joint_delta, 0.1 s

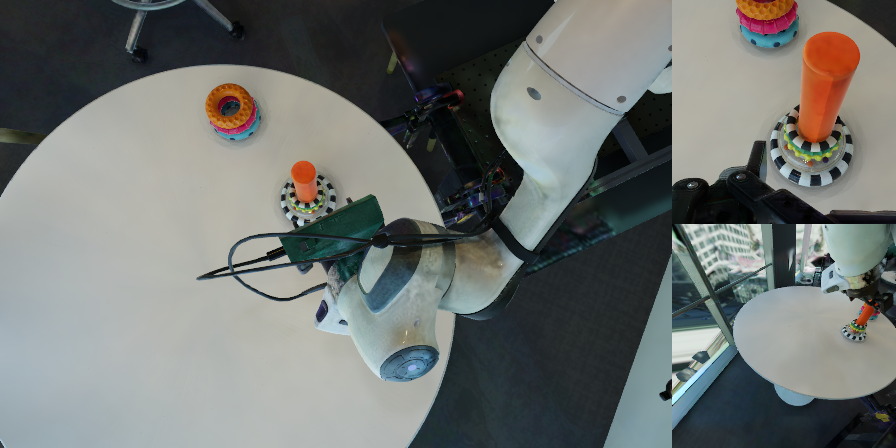R joints 16 13 9 -120 -44 105 -41, 506 50 187, 0 -73 -69, -100 0 0, 88. Camera 568 238 1066, -8 -18 -98, -91 41 0

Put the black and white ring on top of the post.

R500502500502500499501500
